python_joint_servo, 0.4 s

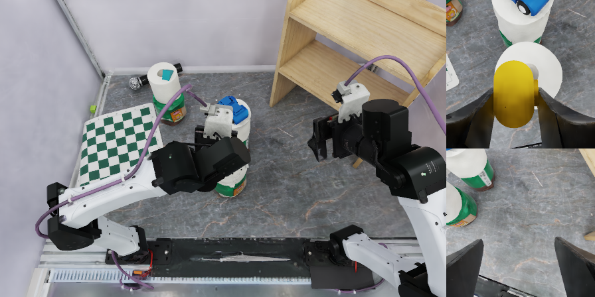R joints 23 55 85 -64 1 1, 216 -213 340, 76 31 -56, 37 -93 0, 79. L joints -72 80 91 -64 -49 -44, 205 49 299, 84 -13 -53, -17 -99 -2, 42. Camera -161 11 951, 49 3 -87, 1 -100 -3
right.servo_j([0.393, 0.965, 1.479, -1.112, 0.012, 0.017])
right.gripper.move(0.079)
left.servo_j([-1.250, 1.405, 1.583, -1.120, -0.861, -0.772])
left.gripper.move(0.042)

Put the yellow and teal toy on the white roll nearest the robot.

right.servo_j([0.379, 0.964, 1.473, -1.139, -0.006, 0.006])
right.gripper.move(0.078)
left.gripper.move(0.000)
